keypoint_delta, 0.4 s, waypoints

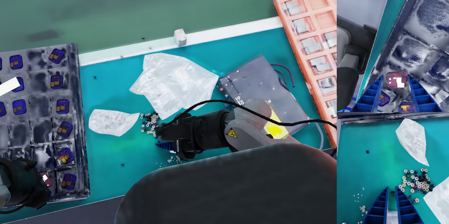R -23 865 123, -71 70 -3, -4 0 100, 13. L -317 804 7, 1 100 -1, -62 1 78, 46. Camera 880, 0 97 23, 100 0 0

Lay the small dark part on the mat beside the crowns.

R509480501501500497500500506 L499480501502499499496500506
